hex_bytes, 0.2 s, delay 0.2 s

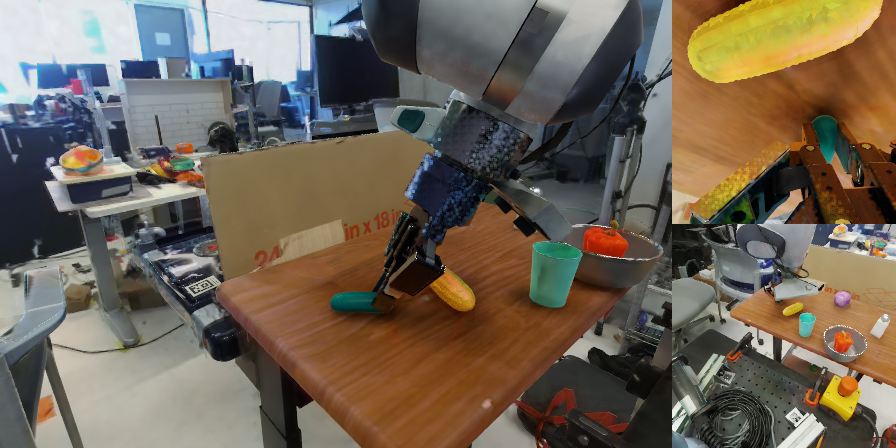R 52 232 387, -44 90 2, -5 0 -100, 19. Camera 253, 0 35 94, 100 1 0

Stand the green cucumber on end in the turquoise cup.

7D77F57D28077FB7FDFFF
